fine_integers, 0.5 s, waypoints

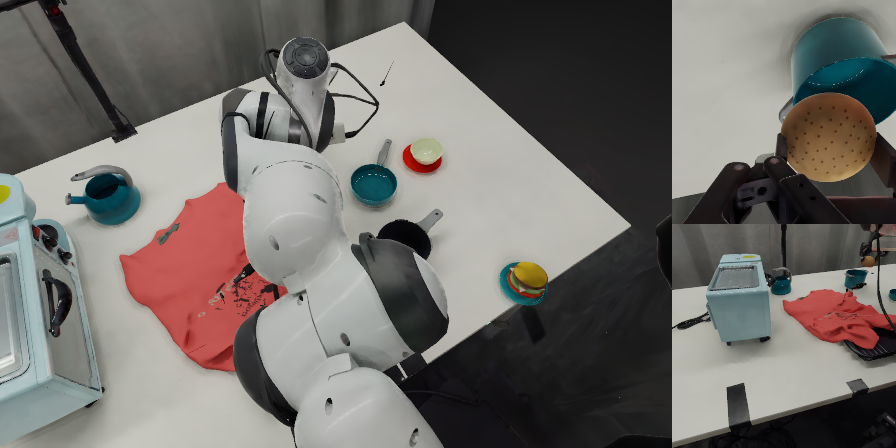R 800 -392 154, 45 -23 -86, 50 86 3, 62. Camera 209 11 871, 38 -34 -86, -66 -75 0
79982,-39172,15446,6941,25214,-1447,6200

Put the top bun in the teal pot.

83045,-36554,13761,5539,25117,-1497,4895
